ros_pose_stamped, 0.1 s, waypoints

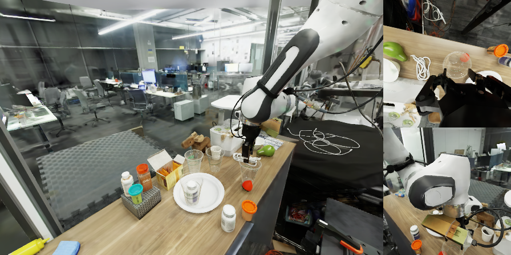R 497 -202 132, -1 -2 -100, -20 98 -2, 62. Camera 267 383 541, 64 -66 -40, -73 -68 -5
pose: {position: {x: 0.4972, y: -0.2018, z: 0.1320}, orientation: {x: 0.100, y: -0.995, z: 0.010, w: 0.006}}
gripper: {position: 0.0622}

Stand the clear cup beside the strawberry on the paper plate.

pose: {position: {x: 0.4881, y: -0.2023, z: 0.1260}, orientation: {x: 0.107, y: -0.994, z: 0.000, w: 0.003}}
gripper: {position: 0.0618}
